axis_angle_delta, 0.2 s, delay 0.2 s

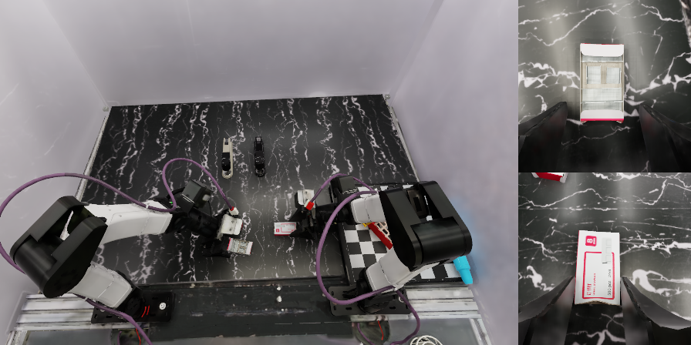R 206 -125 22, 1 92 -39, 100 -2 -2, 40. L 163 53 22, -18 -74 -64, -98 22 2, 66. Camera -129 -37 835, 55 0 -84, -3 -100 -2

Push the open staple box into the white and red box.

right position: 0.0 0.0 0.0; rotation: 0.72 -0.45 0.52 0.1; gripper: 3.5
left position: 0.1 0.1 -0.1; rotation: 0.60 -0.76 -0.24 0.6; gripper: 6.7
